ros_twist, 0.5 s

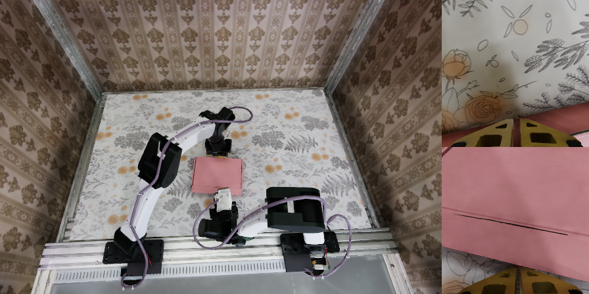R 180 1 18, 88 12 -46, 14 -99 0, 0. L 358 -16 31, -3 -21 -98, -18 -96 21, 0. Camera -146 25 935, 52 -3 -86, -5 -100 1

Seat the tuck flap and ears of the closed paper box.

right_twist: {linear: {x: -0.001, y: 0.001, z: 0.000}, angular: {x: 0.00, y: 0.01, z: 0.00}}
right_gripper: {position: 0.000}
left_twist: {linear: {x: 0.002, y: -0.002, z: -0.001}, angular: {x: 0.00, y: 0.00, z: 0.00}}
left_gripper: {position: 0.000}
